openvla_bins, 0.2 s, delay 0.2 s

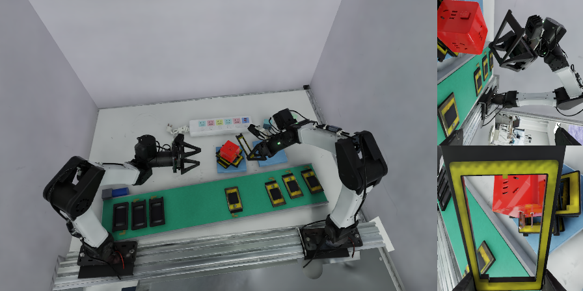R 136 41 981, -75 43 49, 45 -21 87, 57. L -82 44 917, 98 -4 18, 12 -62 -78, 82. Camera 967, -3 -54 -84

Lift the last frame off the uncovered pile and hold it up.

117 130 118 107 118 148 112 135 127 128 129 129 127 224
